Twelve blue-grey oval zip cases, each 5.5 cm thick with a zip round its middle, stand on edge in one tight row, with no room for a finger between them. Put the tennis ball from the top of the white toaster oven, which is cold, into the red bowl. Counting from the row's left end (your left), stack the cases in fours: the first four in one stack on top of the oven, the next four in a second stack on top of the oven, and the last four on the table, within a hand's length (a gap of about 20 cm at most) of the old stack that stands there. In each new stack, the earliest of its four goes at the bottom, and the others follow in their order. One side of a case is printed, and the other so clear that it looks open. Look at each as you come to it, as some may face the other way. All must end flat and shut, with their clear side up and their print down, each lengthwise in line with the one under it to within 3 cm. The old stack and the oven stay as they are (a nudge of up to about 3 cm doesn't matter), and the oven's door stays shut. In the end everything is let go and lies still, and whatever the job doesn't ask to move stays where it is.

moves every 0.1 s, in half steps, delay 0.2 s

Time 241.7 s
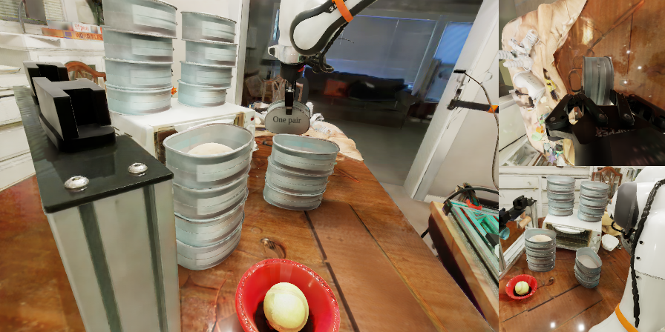C525 R540542465518594530484533407056e611437369

R527466391526498495490
R526470393526498497490
R527472391526496497490
R527474389524496497490
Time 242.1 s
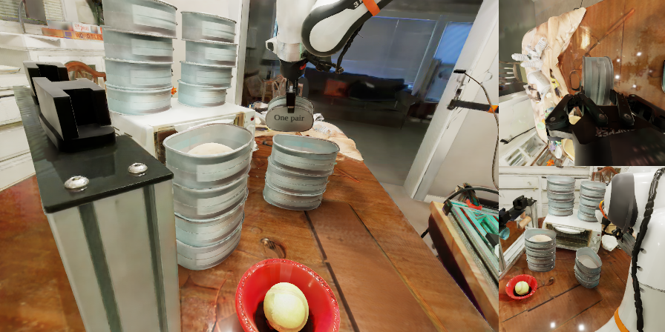C525 R540537452521587544487547413056e614430359

R528474393524496497490
R532474393524496497490
R532472393526496497490
R532474395524496497490
